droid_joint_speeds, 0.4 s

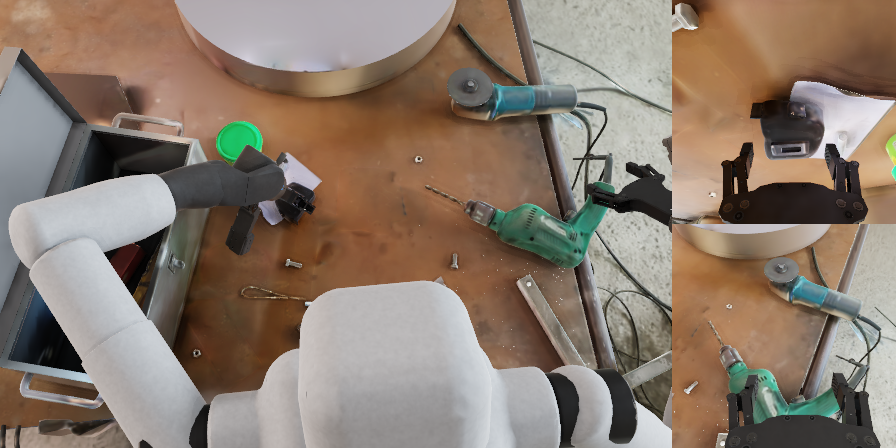R joints -22 43 56 -118 11 57 72, 359 -431 253, 74 31 -59, 40 -92 2, 72. L joints -100 31 128 -92 64 -37 -16, 471 104 43, 26 -22 -94, 65 76 0, 72. Camera -38 47 1151, 37 -2 -93, -9 -100 -1

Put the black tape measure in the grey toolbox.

[0.00, 0.00, 0.00, 0.00, 0.00, 0.00, 0.00, 0.00, 0.06, -0.02, 0.00, 0.05, 0.03, 0.03, 0.02, 0.00]
